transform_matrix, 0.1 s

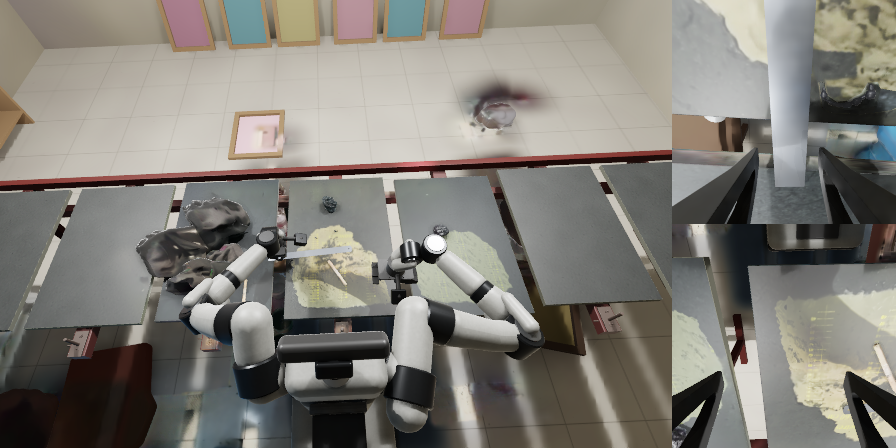R 305 -179 131, -1 2 -100, 2 100 2, 89. L 473 205 22, 0 0 -100, -100 -7 0, 43. Camera -131 -14 1196, 53 1 -85, -3 -100 -2
right matrix: -1.000 0.017 -0.011 0.305 0.017 1.000 0.021 -0.179 0.012 0.021 -1.000 0.131; gripper: 0.089
left matrix: 0.072 -0.997 0.002 0.473 -0.997 -0.072 -0.003 0.205 0.003 -0.002 -1.000 0.022; gripper: 0.043

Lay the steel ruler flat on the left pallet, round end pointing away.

right matrix: -1.000 0.017 -0.011 0.303 0.016 1.000 0.022 -0.178 0.011 0.022 -1.000 0.129
left matrix: 0.067 -0.998 -0.001 0.472 -0.998 -0.067 -0.002 0.205 0.002 0.001 -1.000 0.014; gripper: 0.044
